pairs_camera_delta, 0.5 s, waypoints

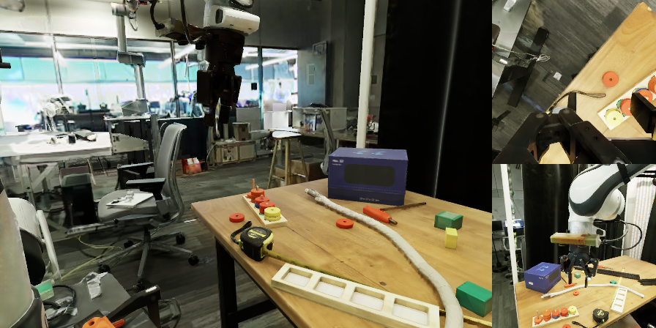R -60 -88 605, -14 95 28, 40 -21 89, 53. Camera 276, -3 -98 -21

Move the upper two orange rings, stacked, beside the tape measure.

position x=+72 y=+52 z=+112 rotation rx=-5.5 ry=+37.1 rz=+2.2 grip=-1
